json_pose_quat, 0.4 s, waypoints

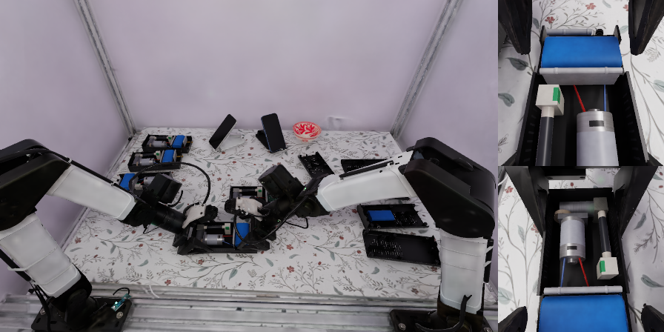R 208 43 49, -1 72 -70, 100 2 0, 93. L 205 137 22, 1 -79 -62, -100 -2 0, 84. Camera -186 2 643, 74 4 -67, 4 -100 -1
{"right": {"position": [0.208, 0.043, 0.049], "rotation": [0.277, -0.647, -0.657, -0.272], "gripper": 0.093}, "left": {"position": [0.205, 0.137, 0.022], "rotation": [0.308, 0.642, -0.631, 0.310], "gripper": 0.084}}

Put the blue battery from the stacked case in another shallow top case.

{"right": {"position": [0.210, 0.046, 0.043], "rotation": [0.276, -0.648, -0.654, -0.276], "gripper": 0.094}, "left": {"position": [0.194, 0.152, -0.001], "rotation": [0.293, 0.672, -0.627, 0.264], "gripper": 0.071}}
